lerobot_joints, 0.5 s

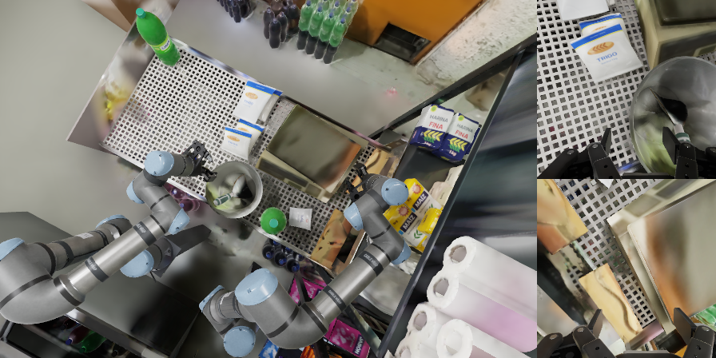R joints 74 -55 66 -108 -81 -170, 780 -283 212, 16 12 -98, 40 90 18, 87. L joints 77 -100 124 -130 -99 -6, 461 240 209, 22 -21 -95, -16 -97 18, 66. Camera 493 -39 1333, 6 5 -100, 58 -81 -1
{"right_j1.pos": 74.5, "right_j2.pos": -55.3, "right_j3.pos": 65.6, "right_j4.pos": -107.7, "right_j5.pos": -81.0, "right_j6.pos": -170.5, "right_grip.pos": 100, "left_j1.pos": 77.2, "left_j2.pos": -100.0, "left_j3.pos": 124.2, "left_j4.pos": -129.8, "left_j5.pos": -99.1, "left_j6.pos": -6.0, "left_grip.pos": 76}

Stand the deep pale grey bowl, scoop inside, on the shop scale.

{"right_j1.pos": 74.5, "right_j2.pos": -55.3, "right_j3.pos": 65.6, "right_j4.pos": -107.7, "right_j5.pos": -81.0, "right_j6.pos": -170.5, "right_grip.pos": 100, "left_j1.pos": 76.8, "left_j2.pos": -100.4, "left_j3.pos": 125.4, "left_j4.pos": -130.5, "left_j5.pos": -98.4, "left_j6.pos": -5.7, "left_grip.pos": 76}
